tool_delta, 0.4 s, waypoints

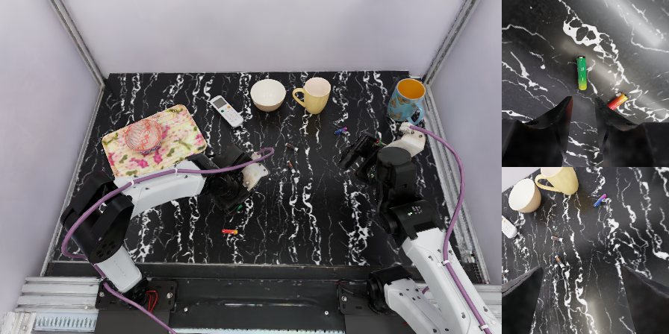R 239 732 443, 5 40 92, 89 40 -23, 86. L -90 903 396, 26 95 18, 58 0 -81, 26. Camera 952, -3 87 50, 100 4 0

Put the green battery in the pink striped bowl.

R500500500 L512500514501502497499
